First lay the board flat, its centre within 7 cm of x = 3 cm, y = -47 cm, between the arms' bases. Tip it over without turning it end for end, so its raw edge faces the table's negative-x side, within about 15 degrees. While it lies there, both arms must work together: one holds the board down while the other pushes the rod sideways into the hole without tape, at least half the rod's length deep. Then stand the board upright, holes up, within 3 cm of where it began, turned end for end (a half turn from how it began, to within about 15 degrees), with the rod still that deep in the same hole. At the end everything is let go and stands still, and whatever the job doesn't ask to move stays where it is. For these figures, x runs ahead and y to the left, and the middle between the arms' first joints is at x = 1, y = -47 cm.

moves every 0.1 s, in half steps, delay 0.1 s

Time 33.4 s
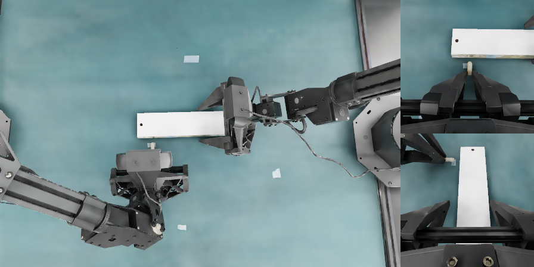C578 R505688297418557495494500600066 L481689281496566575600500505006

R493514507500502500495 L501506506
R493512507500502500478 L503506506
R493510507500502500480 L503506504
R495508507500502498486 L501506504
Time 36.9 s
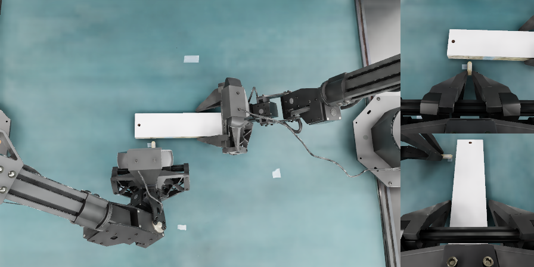C578 R504692298418557495495500600061 L482690282496566575600500505006

R498500500500502500486
R500500500500502500486
R500500498500500500492
R500498498500500500494
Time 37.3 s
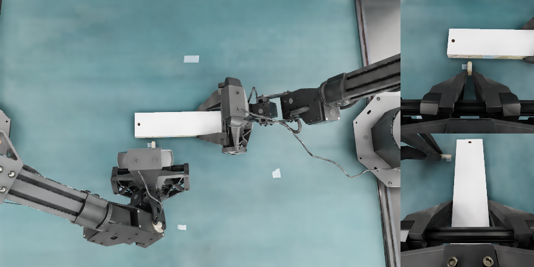C578 R504692298418557496495500600053 L482690282496566575600500505006

R500500498500498500494
R500498498500500500494
R500498498500500500487
hold
hold
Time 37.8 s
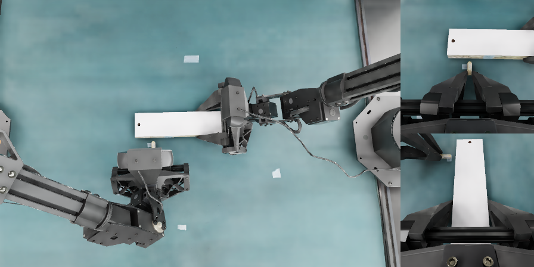C578 R504692298418557496495500600053 L482690282496566575600500505006

hold
hold
R500502500
R500504498
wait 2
R502504500
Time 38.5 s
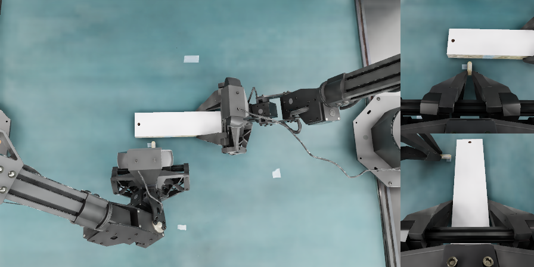C578 R504692298418557496496500600053 L482690282496566575600500505006

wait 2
L496500503
L493500505
L491500508
R502504500 L487500508
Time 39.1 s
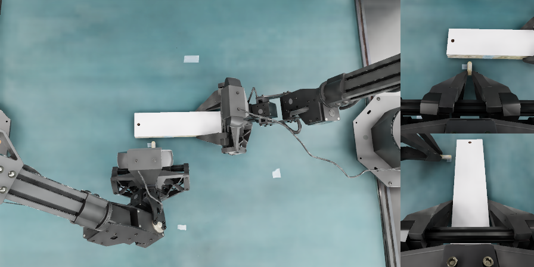C578 R504692298418557496496500600053 L481691282496566575600501505006

R502504500 L491498508
R502504502 L493496505
L497494505
L497494505
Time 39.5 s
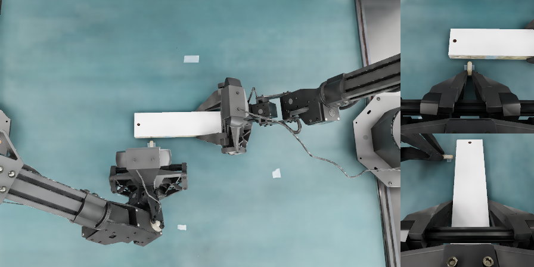C578 R504692298418556496496500600053 L480691282496566575600501505006

L497494505
L497494505
R502504502 L498494502
L498496500
hold
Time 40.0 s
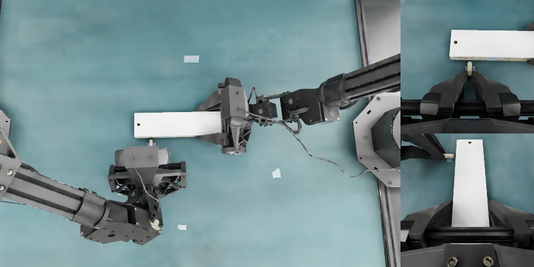C578 R504692298418556496496500600053 L480691283496566575600501505006

hold
R502504502
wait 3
L499500504
L499498506
L499500508
L500500512
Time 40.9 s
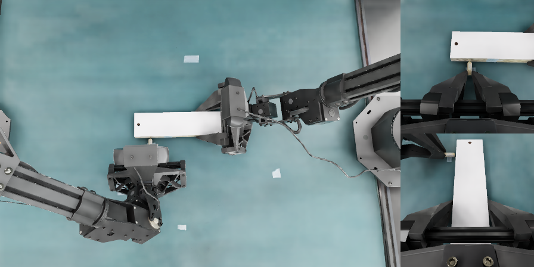C578 R504692298418556496496500600053 L480690284496566575600500506006

L502498510
L502498510
L499500506
L501500504
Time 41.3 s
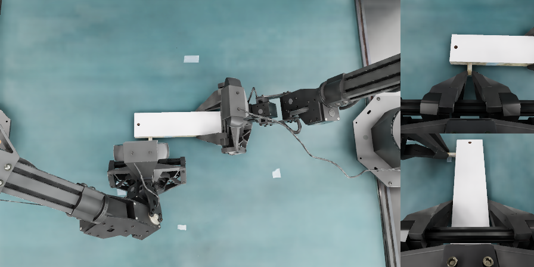C578 R504692298417556496496500600053 L480690285496566575600500506006

hold
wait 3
R502504500 L499500506
L500500512
R502504502 L500500510
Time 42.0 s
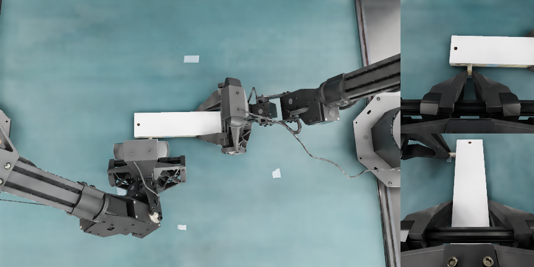C578 R504692298417556496496500600053 L480690286496566575600500506006

L498500513
L501500514
L500500510
L501500508
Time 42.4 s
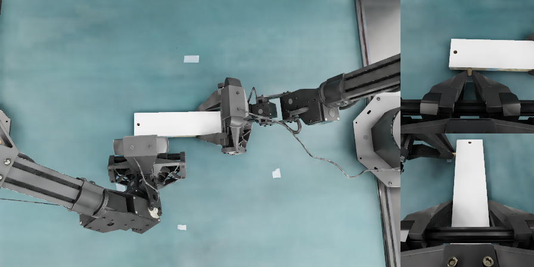C578 R504692298417556496496500600053 L480690288496566575600500506006

L500500502
hold
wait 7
L500500500500500500514
L500500500500500500507
